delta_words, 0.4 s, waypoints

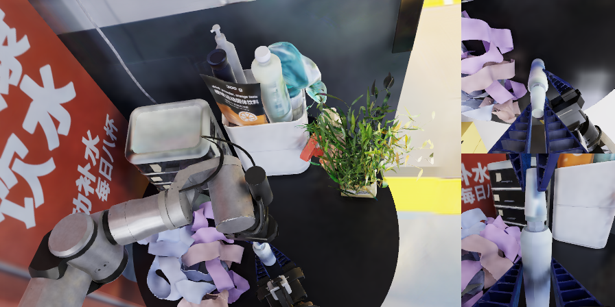R -151 958 228, -45 0 89, 89 0 45, 39. L -151 860 228, 0 100 0, 99 0 -15, 18. Camera 1063, -21 86 46, 97 24 0

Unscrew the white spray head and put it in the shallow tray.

R right 2 near 2 tipaway 0 open 30 L left 16 up 45 away 19 tipaway 0 close 18
